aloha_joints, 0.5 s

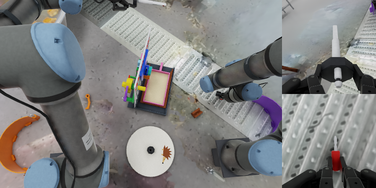R joints -73 -124 -132 -182 -80 217, 330 -460 19, 24 -10 -97, -37 -93 0, 13. L joints -87 -124 -81 -66 26 -239, 709 43 395, 4 -90 -44, -87 19 -45, 51. Camera 43 84 973, 34 -6 -94, -8 -100 3
[-1.522, -2.163, -1.412, -1.154, 0.456, -4.179, 0.58, -1.266, -2.169, -2.296, -3.180, -1.403, 3.794, 0.15]

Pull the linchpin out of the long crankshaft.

[-1.522, -2.163, -1.412, -1.154, 0.456, -4.179, 0.12, -1.266, -2.185, -2.293, -3.167, -1.403, 3.794, 0.00]
